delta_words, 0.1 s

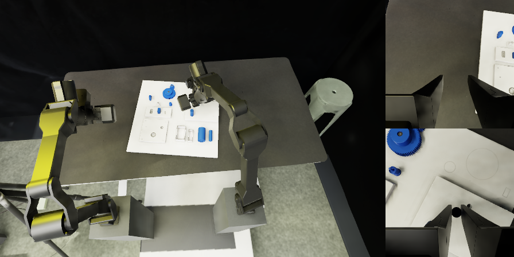R 18 799 557, -16 92 36, 92 1 39, 9. L -359 683 419, -5 82 57, 100 0 8, 32. Camera 865, 0 88 47, 100 0 0

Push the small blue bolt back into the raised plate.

R right 4 down 2 away 3 cw 1 close 9 L close 1
